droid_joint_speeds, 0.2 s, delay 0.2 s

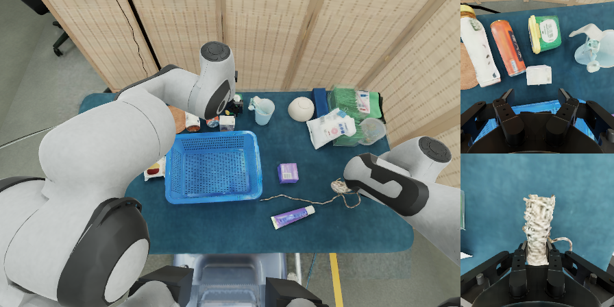R joints -9 12 -11 -138 3 149 9, 462 -425 92, -1 -1 -100, -97 -22 1, 30. L joints -6 29 -10 -100 8 134 -65, 667 76 160, 10 -1 -99, 1 -100 1, 74. Camera 244 1 858, 36 5 -93, 10 -99 -1

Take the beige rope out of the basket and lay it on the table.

[-0.04, 0.22, 0.05, 0.02, 0.08, 0.20, -0.07, 1.00, -0.07, 0.19, 0.06, 0.09, 0.01, 0.12, -0.13, 0.13]
